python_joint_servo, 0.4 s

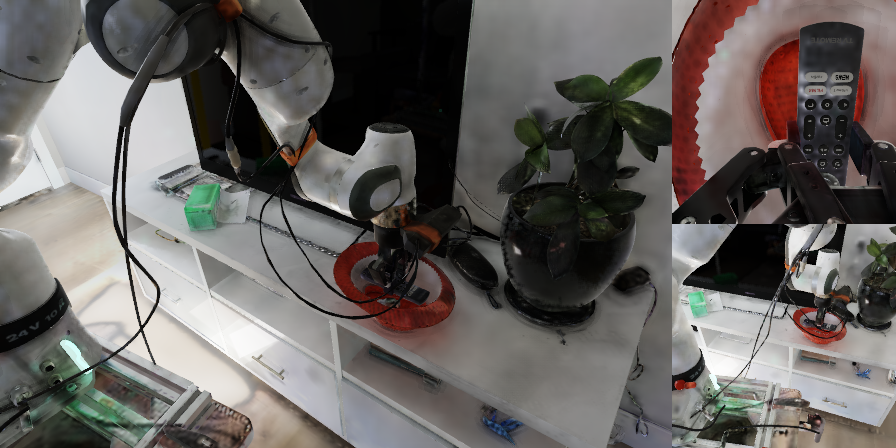R joints -60 46 20 -110 -32 154 -94, 475 -370 81, 0 0 -100, -98 21 -1, 38. Camera -173 -640 685, 72 44 -54, 48 -88 -8
arm.servo_j([-1.045, 0.806, 0.355, -1.926, -0.563, 2.692, -1.643])
arm.gripper.move(0.038)

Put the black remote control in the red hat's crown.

arm.servo_j([-1.031, 0.854, 0.339, -1.893, -0.572, 2.702, -1.640])
arm.gripper.move(0.000)
